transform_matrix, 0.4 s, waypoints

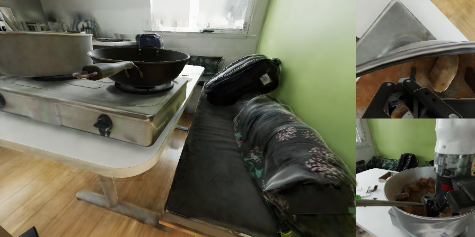R 348 415 188, 0 0 -100, 44 90 0, 71. Camera 259 -478 287, 71 50 -50, 60 -80 5
matrix: -0.898 0.440 -0.001 0.348 0.440 0.898 0.000 0.415 0.001 0.000 -1.000 0.188; gripper: 0.071

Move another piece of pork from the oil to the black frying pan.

matrix: -0.899 0.439 -0.003 0.352 0.439 0.899 0.001 0.417 0.004 0.000 -1.000 0.179; gripper: 0.031
